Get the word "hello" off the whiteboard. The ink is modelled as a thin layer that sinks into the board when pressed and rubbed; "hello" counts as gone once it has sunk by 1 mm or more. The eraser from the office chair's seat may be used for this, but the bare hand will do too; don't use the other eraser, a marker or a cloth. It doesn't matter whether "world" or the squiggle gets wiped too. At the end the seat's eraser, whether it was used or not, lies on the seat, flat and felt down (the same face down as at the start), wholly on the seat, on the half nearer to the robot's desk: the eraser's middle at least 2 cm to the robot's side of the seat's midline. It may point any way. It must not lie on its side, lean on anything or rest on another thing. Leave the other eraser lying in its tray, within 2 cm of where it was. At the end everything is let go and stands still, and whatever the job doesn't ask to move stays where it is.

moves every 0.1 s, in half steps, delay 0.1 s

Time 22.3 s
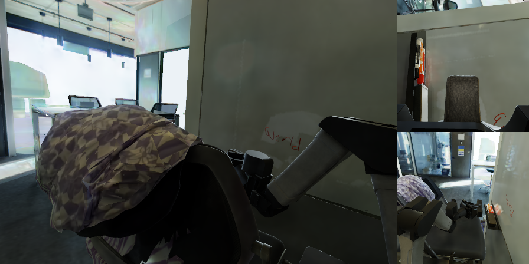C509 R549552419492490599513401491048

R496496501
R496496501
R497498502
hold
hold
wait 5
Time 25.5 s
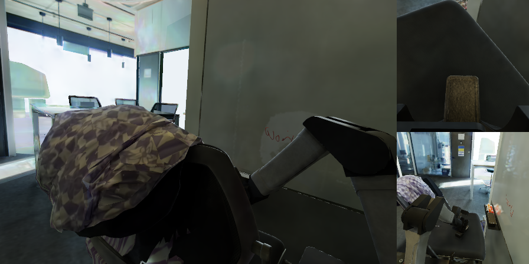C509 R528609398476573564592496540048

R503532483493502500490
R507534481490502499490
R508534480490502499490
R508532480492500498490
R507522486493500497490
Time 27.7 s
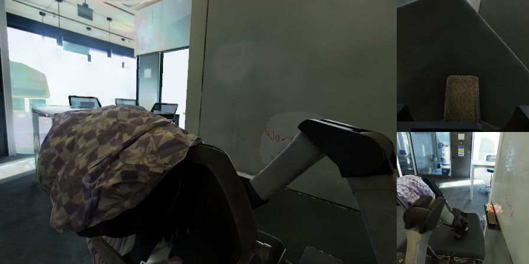C509 R529613396476575562592497539048

R500500500500500500526
R501500502500500500506
R500500500
R500500500
hold
R507472486
R512446471
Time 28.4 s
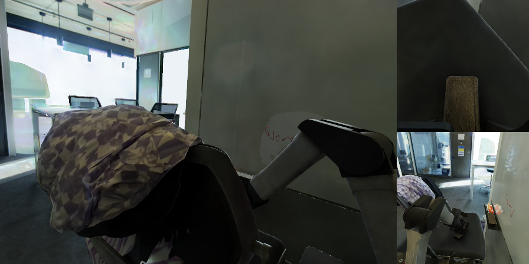C509 R529613396476575562592497539074

R519410453
R524386438
R526396437
R531424438
R531474453493504493500
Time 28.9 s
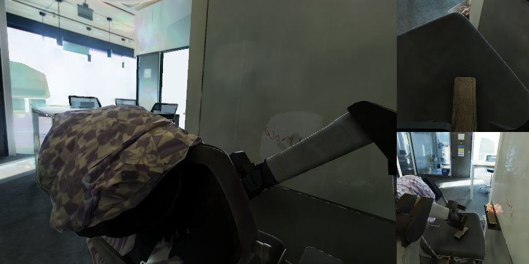C509 R529593389472571564591499541074

R529506464489504491500
R522518476492504491500
R518516481494504494500
R514510486497504495500
R512510489
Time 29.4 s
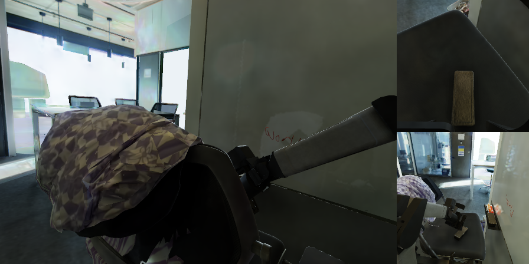C509 R532590385474574562591498540074

R511506491
R507502496
R503498498
R500494500
R498494501
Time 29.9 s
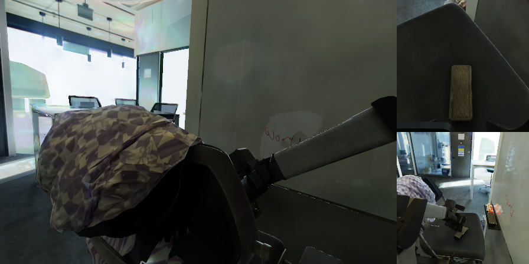C509 R534592384477575561592497539074

R497496502
hold
hold
hold
hold
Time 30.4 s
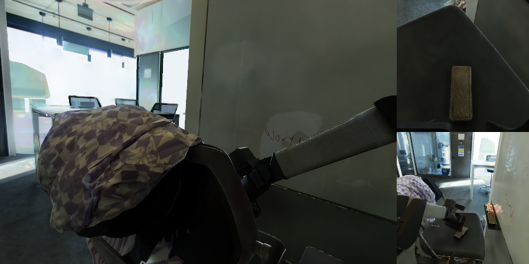C509 R533591384476575562592497539074

hold
hold
hold
hold
hold
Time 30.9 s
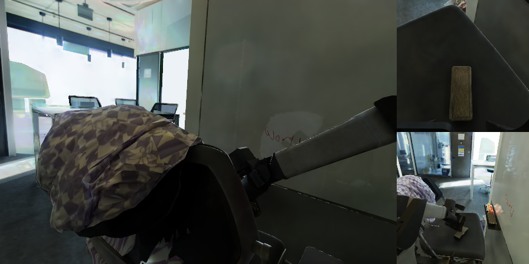C509 R533591384476575562592497539074

hold
hold
hold
hold
hold
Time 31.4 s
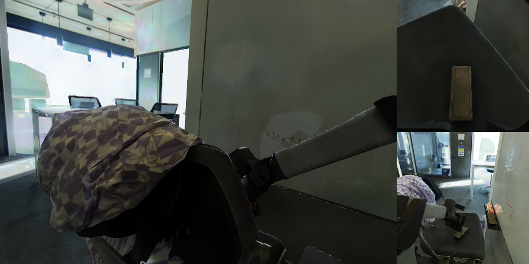C509 R533591384476575562592497539074

done
